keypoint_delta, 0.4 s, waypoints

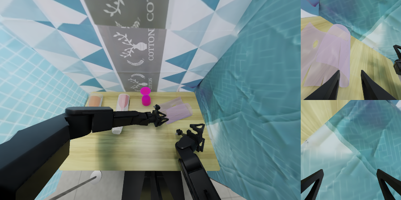R 294 503 78, 84 20 50, -21 -74 63, 99. L 109 576 189, 94 30 14, 27 -45 -85, 38. Base. Camera 667, 0 87 50, 100 0 0

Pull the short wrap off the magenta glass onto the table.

R500500500501503497499497503 L474465495499506497494509504
